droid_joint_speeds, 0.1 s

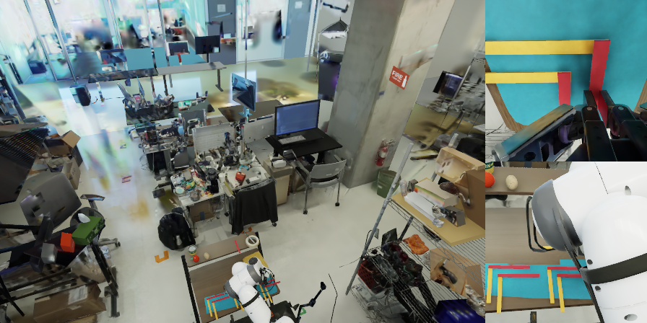R joints 24 58 -35 -114 31 163 65, 553 -200 23, 0 -34 -94, 100 0 0, 11. Camera -528 370 2040, 77 -27 -57, -33 -95 0

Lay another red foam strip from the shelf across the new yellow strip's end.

[0.00, 0.06, -0.01, 0.04, 0.01, 0.01, 0.00, 1.00]
